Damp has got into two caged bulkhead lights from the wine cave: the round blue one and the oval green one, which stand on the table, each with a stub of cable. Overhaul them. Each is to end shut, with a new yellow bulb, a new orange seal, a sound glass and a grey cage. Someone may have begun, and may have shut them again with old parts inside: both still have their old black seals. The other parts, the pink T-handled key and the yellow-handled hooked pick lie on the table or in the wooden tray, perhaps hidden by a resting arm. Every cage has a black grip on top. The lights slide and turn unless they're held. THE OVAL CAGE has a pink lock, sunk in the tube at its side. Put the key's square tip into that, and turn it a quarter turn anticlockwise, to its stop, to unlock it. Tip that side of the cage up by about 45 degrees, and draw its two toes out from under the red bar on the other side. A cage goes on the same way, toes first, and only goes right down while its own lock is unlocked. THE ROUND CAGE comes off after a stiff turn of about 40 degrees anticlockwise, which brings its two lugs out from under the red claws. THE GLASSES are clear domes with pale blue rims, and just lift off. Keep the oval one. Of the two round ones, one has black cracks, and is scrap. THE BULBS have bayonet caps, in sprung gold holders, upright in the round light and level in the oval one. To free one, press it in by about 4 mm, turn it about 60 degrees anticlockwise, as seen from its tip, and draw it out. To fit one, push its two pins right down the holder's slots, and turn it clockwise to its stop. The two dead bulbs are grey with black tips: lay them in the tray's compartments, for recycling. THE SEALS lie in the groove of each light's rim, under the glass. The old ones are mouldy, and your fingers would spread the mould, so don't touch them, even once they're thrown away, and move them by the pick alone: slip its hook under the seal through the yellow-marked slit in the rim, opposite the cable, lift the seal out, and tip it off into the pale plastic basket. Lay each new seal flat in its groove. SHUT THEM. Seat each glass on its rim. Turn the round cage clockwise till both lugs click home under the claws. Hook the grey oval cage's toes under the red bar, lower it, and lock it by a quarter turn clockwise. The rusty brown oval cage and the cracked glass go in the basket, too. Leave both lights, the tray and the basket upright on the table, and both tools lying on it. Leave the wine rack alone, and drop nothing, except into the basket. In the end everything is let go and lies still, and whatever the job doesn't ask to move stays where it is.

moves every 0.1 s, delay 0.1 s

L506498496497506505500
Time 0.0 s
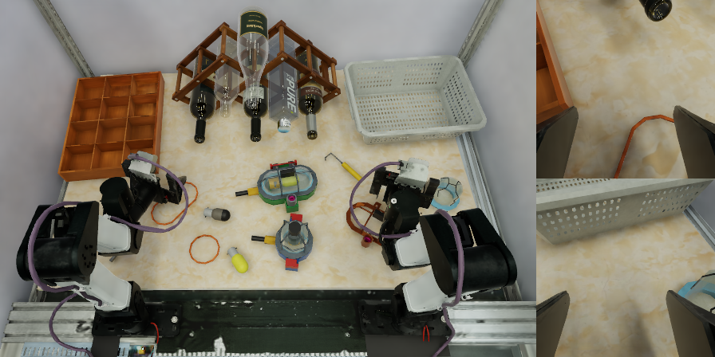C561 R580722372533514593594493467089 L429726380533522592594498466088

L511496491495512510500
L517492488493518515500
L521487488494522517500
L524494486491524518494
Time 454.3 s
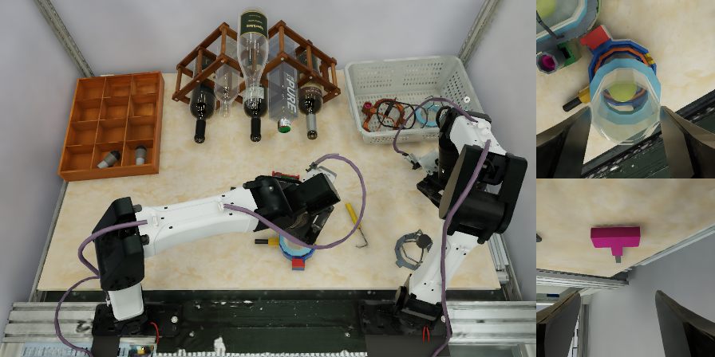C561 R612728346522592468585498552068 L513714333528588538583498444063

L500512508504497501490
L500510508504497501490
L500507508504497501490
L500507508504497501490
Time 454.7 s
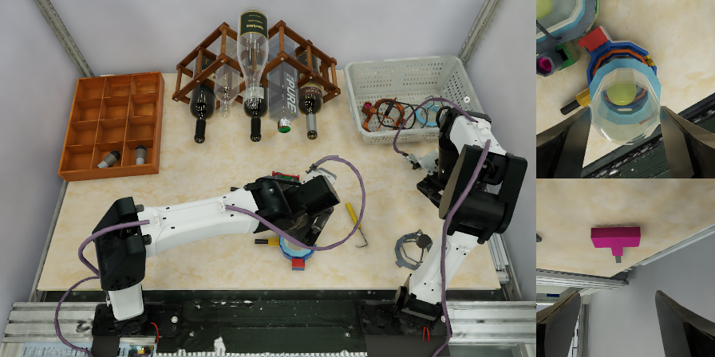C561 R612728346522592467585498552068 L513715333528588538583498444063

L499507508504497501490
L499507508504497501490
L498506507504497501490
L499503506503498501490
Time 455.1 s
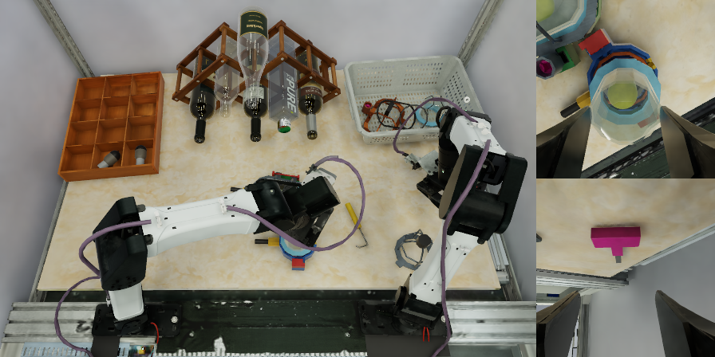C561 R612728346522592467585498552068 L513717334527588540583499445063

L500500504
L500499502
hold
hold
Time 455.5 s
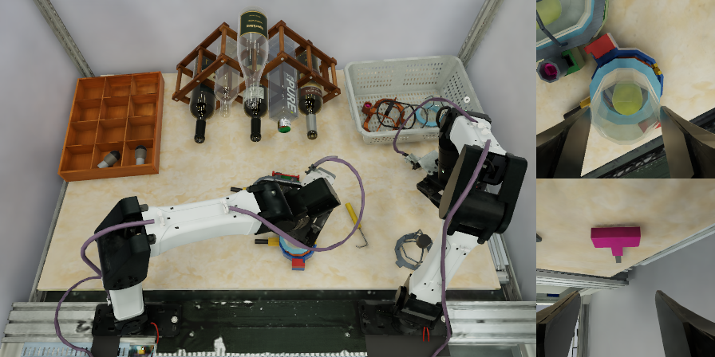C561 R612728346522592467585498552068 L513718335526587542584501446063

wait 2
L500502499
L501505499499499500490
L501506499
L501509499
L501512499
L500511499
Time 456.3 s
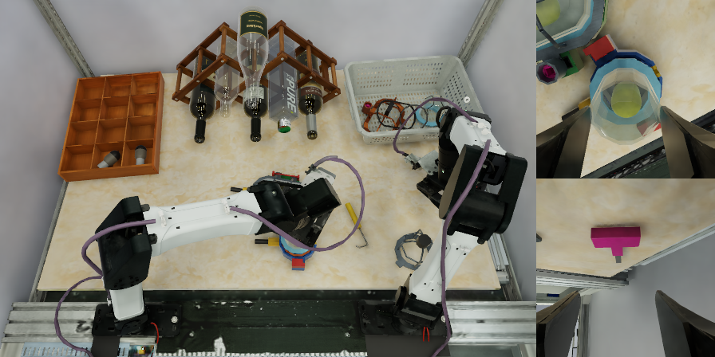C561 R612728346522592467585498552068 L514718335526587542585500447063

L500508499
L501505499
L501503499
L500503499
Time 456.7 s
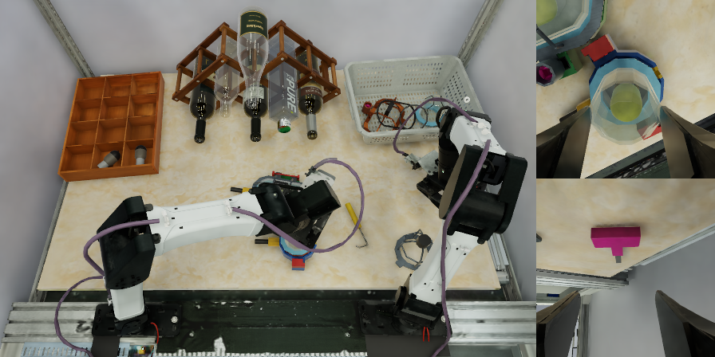C561 R612728346522592467585498552068 L514720335526587542585500447063

L500503499
L500503499
hold
hold
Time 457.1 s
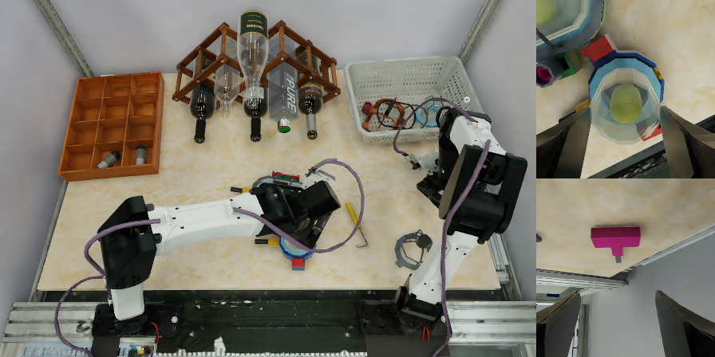C561 R612728346522592467585498552068 L514721335526587542585500447063

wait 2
L500501499499499500490
L500503500
L500505500
L500507500499499499490
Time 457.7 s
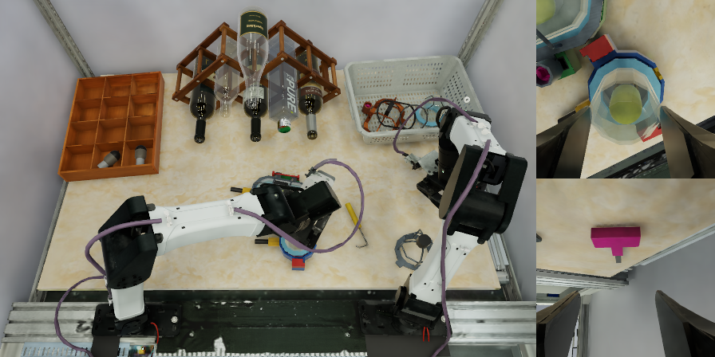C561 R612728346522592467585498552068 L514721335525587542585500448063

L500505500
L500503500
hold
hold
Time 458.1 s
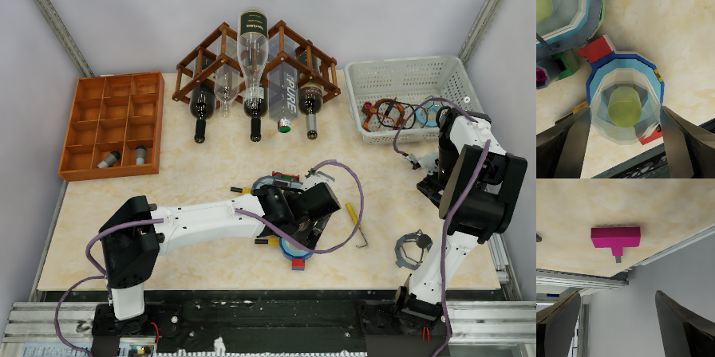C561 R612728346522592467585498552068 L514722335526587542586500448063

L499502500
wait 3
R495486496505503502500 L499502499499500500516
R490473492510507503500 L499501499499500500516
R487467491512508503500 L499501499499500500515
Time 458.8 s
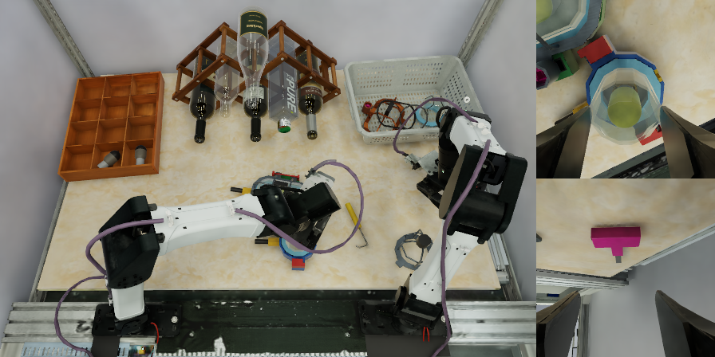C561 R612728346522592468585498552068 L514723335526587542586500448069

R482456488518512504500
R478454484520514505500
R480466484516513506500
R478474483516514507494 L500491500
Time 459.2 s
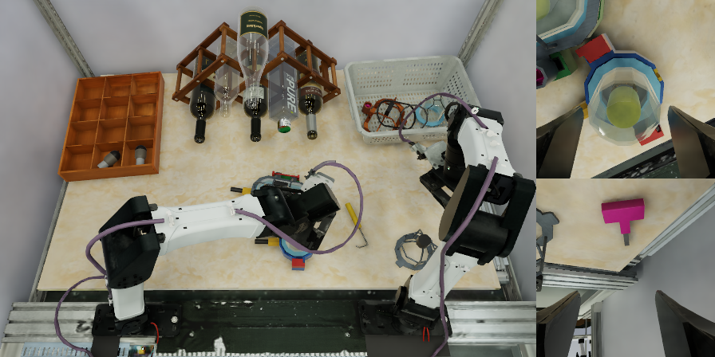C561 R608716344519596482589491545068 L514723335526587541586499448078

R475482483518515508494 L500483500
R473489482520516509493 L500468500501501500500
R474489485523517508500 L501454501502502498500
R479490494522514506500 L500454500502502498500
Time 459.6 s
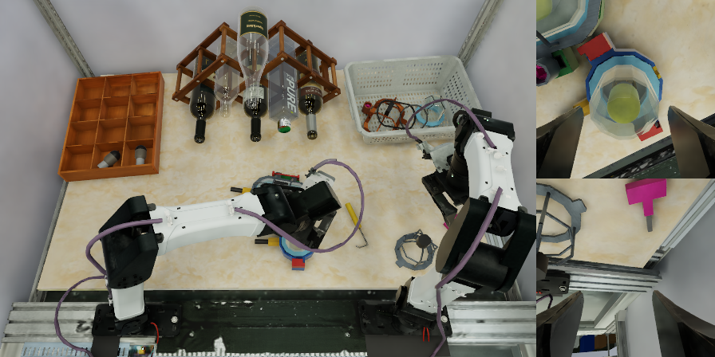C561 R602711336513599492594490532062 L514720335526587541586499448078

R479494497523515507500 L496464500504508494500
R478498498524516507500 L494472499506514491500
R476499496527517508493 L491480499509520487500
R475496496529518507493 L493483501511523484500
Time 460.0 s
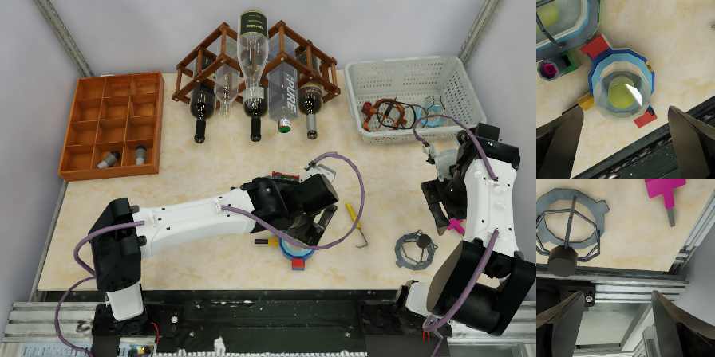C561 R596711331509599507598490518060 L513713334532585541582496443078

R475494499531518507493 L495484504513525481491
R476494500531518508500 L498482505514526479491
R476495500530518508500 L500481505514526478488
R476494500530518509500 L501479505515527477494
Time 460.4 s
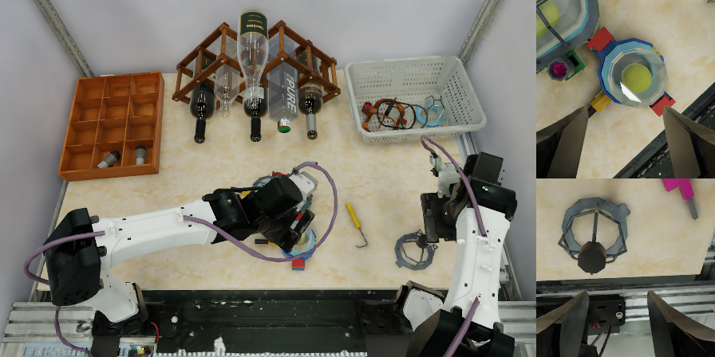C561 R589711325509595529600491499053 L506714333550578538569491428068

R482494506523513507500 L502478504515527477490
R489493511516508506500 L501479502515528477494
R496493515510504504500 L501479501515528477493
R498496515507502504500 L501480499516529477500
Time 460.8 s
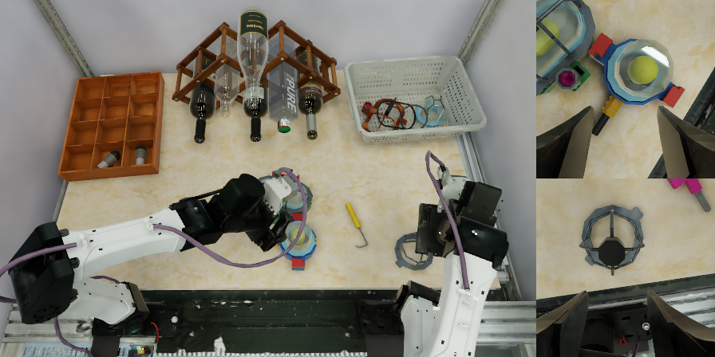C561 R585710322511589545599496485053 L501714334569565532551486415058

R499495514507501503500 L501484498516529477494
R499494514508500502500 L501487496517530477500
R500494512507500501500 L502497495517530477491
R500495509505500500500 L504503495517529477494
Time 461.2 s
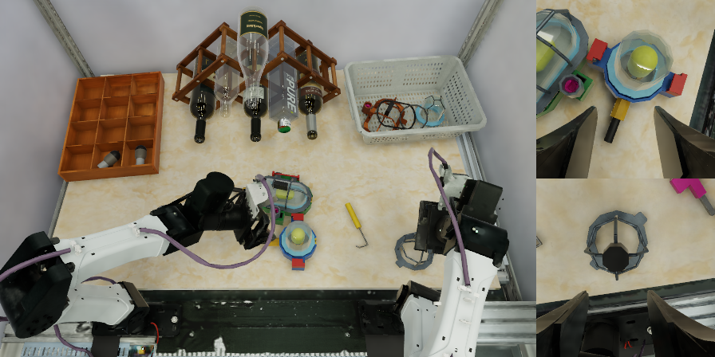C561 R584710324509588547599499484053 L497716335584550520531486406051

R500497505 L507501495515524481500
R500499502 L510502495513520484500
L511497496513516486500
L510498498512513487500
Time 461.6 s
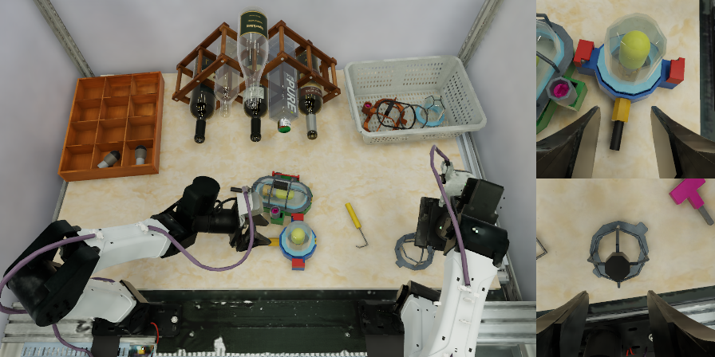C561 R584709326509586550599500483053 L496722334593537507512489401046

L506501499509510490500
L505500500508509492500
L505498500508508493500
L504499500507507493500
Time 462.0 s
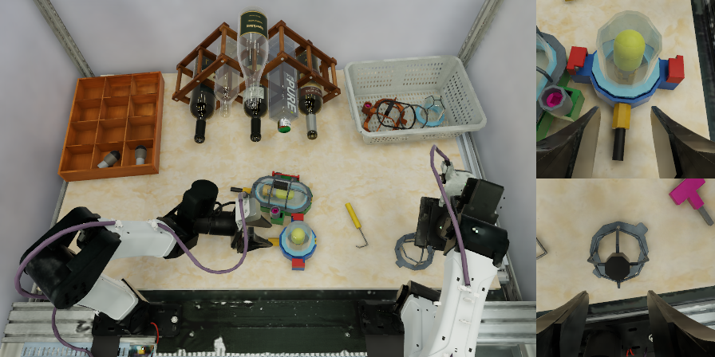C561 R584709326509586550599500483053 L497725333595531502505493400046

L503502499506507494500
L502504499506506495500
L502501499505506495500
L502497499505505496500
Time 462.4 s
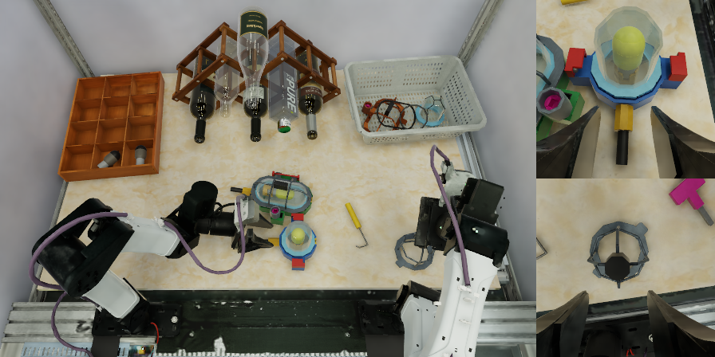C561 R584709326509586550599500483053 L498727333596528500501495400046

L502495499505504497500
L502495499504503497500
L501496499504503498500
L501496498503503498500
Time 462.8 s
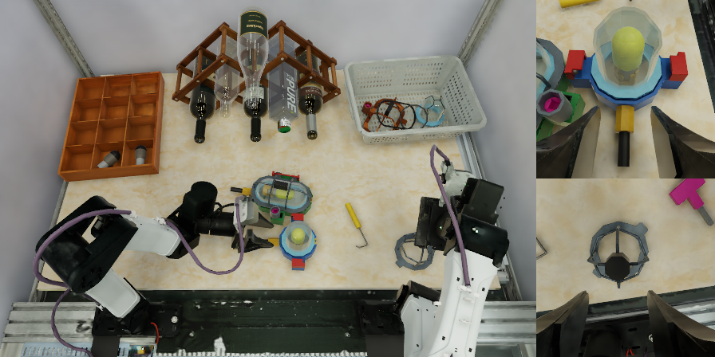C561 R584709326509586550599500483053 L498727334597526499500496400046

L501498498503503498500
hold
hold
hold
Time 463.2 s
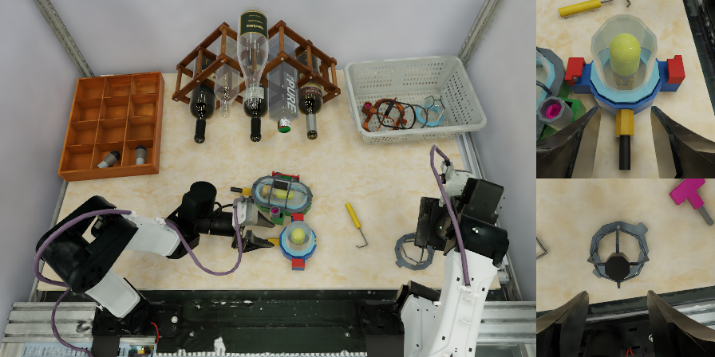C561 R584709326509586550599500483053 L498726333597524497497499400046

L499502500
L499502500
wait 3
R501510506500499501500 L501511501
R501519511 L501520501
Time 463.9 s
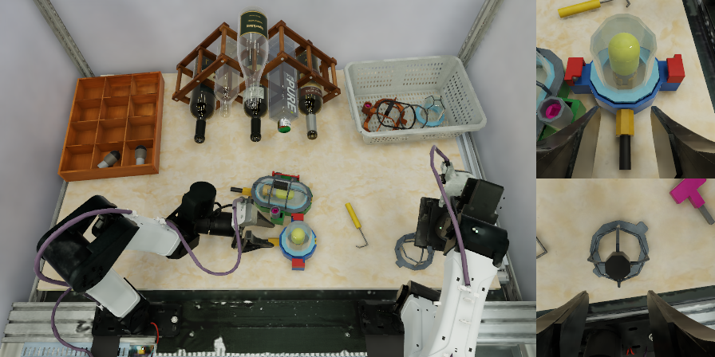C561 R584710326509586550599500483053 L498726333597524497497500400046

R502519512 L501521501
R504516515503499499500 L501518501
R505511516505499498500 L503510503503499498500
R505507515506500498500 L504505504503499497500
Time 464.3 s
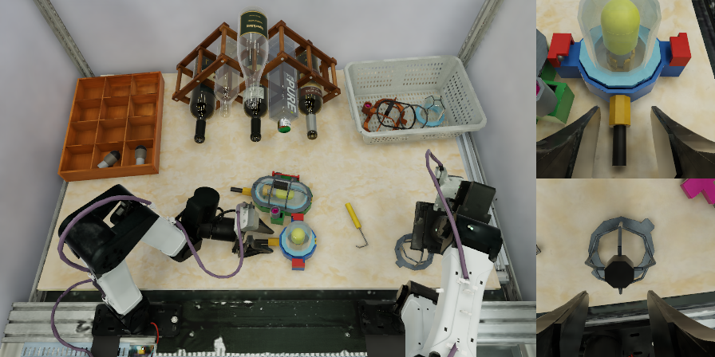C561 R584717326506588546599501484053 L498734332596526496497496400046

R504507513505500498500 L503505503503499498500
R504506512505500498500 L503501504503499498500
R504507511504500499500 L503500503502499498500
R503506510504501499500 L503501503
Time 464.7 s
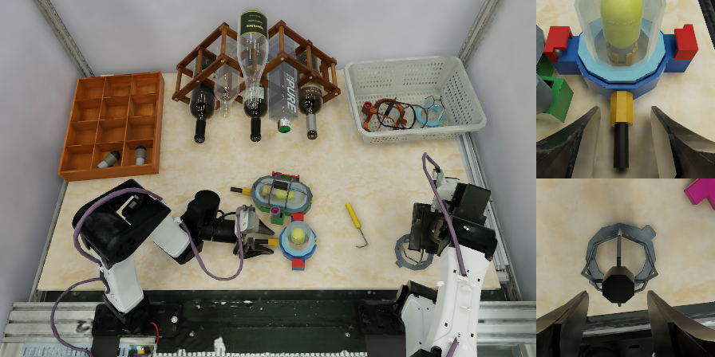C561 R584721327506588547599501485053 L498737333597525496497498400046

R504501510504501499500 L502503502
R504498509504501499500 L502505502
R503497509504501499500 L502505502
R503497508504501499500 L502506501
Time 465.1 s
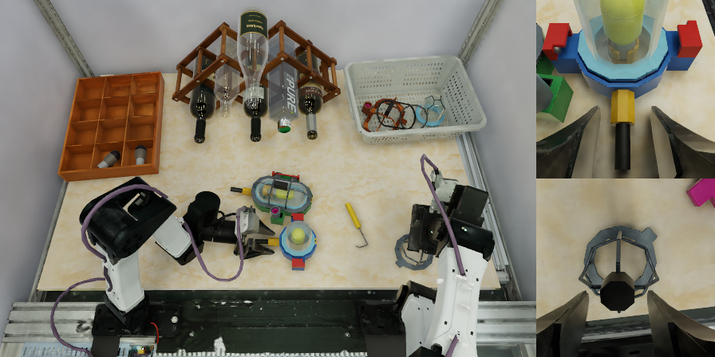C561 R584723327506588547599501485053 L498738333597524497497499400046

R503497507503500499500 L501506501
R503497507503500499500 L500506500
R502497506503500499500 L499506500498499502500
R502497505 L499506500498499503500
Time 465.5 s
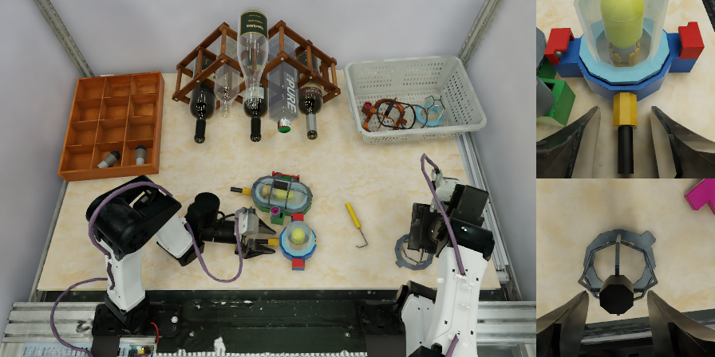C561 R585723328507587548599500485053 L499738333597522496496501400046

R501498503 L499506500498499503460
L499506500498499503460
L499506500498498503466
L499506500498498503481
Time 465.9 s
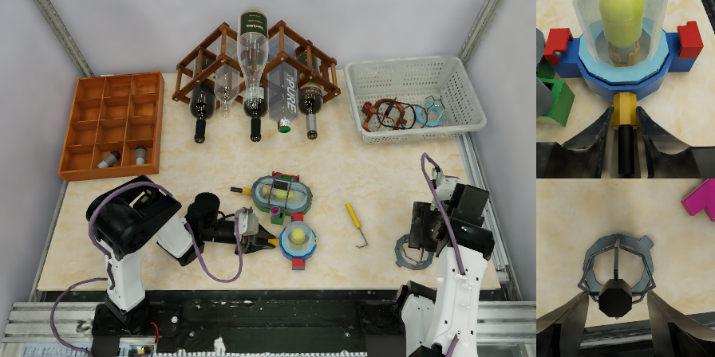C561 R585722329507587549599500485053 L499738333597522496496501400020

L499506501498498503481
L498506501498498503481
L498506501498498502490
L498506501498498502490
L499505501498498502490
L499505500498499502490
L499505501498498502490
L499505501498498502490
L499505501498498502490
L499505501498498502490
R500499500500500500460 L499505501498498502490
R500499500500500500460 L499505501498499502490
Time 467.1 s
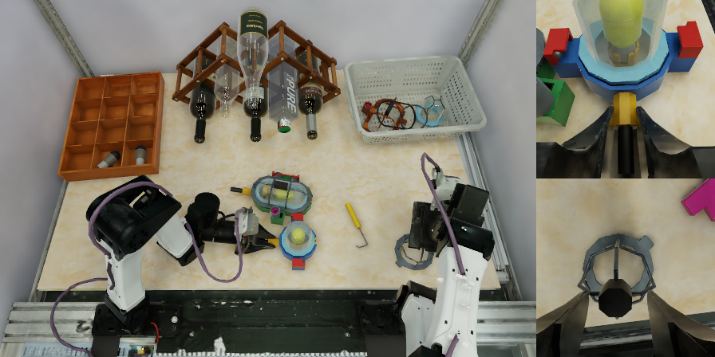C561 R585722329507587550599500485048 L499738333597522496496501400020

R500500500500500500460 L499505501498499502490
R500501498499501500474 L499505501498499502490
R500501498499501500474 L499505500498499502490
R501501498499501500474 L499505500498499502490
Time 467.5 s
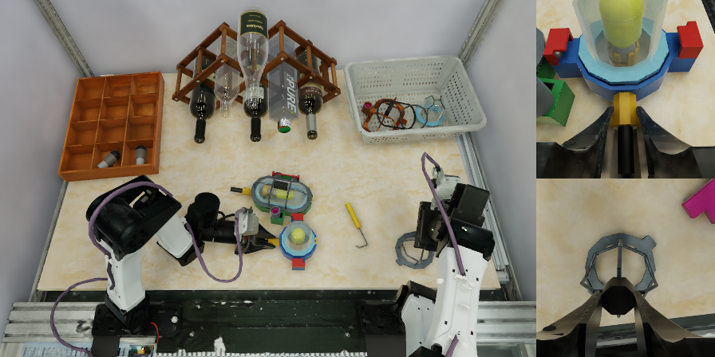C561 R585722330507586550599501485028 L499738333597522496496501400020

R501493498 L499505500498499502490
R501484498 L499505501498498502490
R494466499499497500490 L498505501498498502490
R489450501500493499490 L499505501498499502490
R477443502500486499490 L499505501498499502490
R466446499499480500490 L499505501498498502490
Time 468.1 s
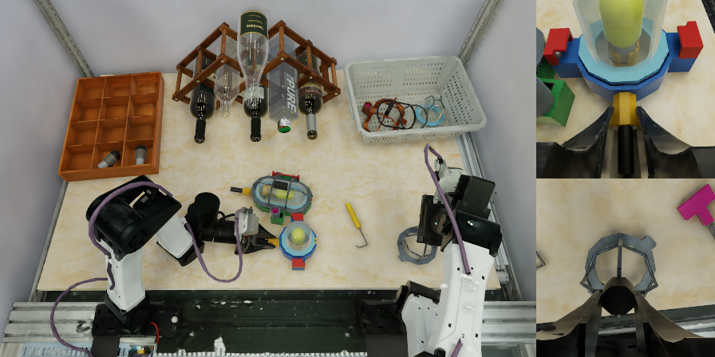C561 R583712331506585552599500489028 L499738333597522496496501400020

R459456494496477501490 L499505500498499502490
R458462492495477501490 L499505501498499502490
R459470492495477500490 L499505501498498502490
R461475493496477500490 L499505501498499502490
